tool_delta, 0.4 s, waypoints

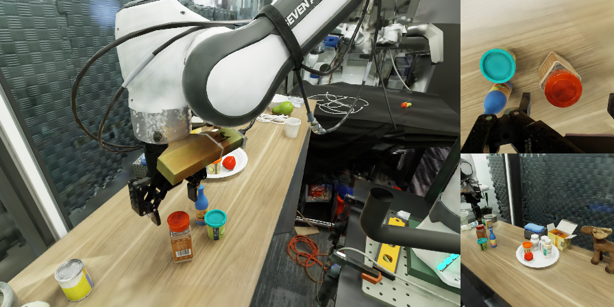R -104 341 352, 0 100 0, -67 0 -74, 78. Camera 470, 0 52 85, 100 0 0

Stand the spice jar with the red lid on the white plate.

R500497530500500500501
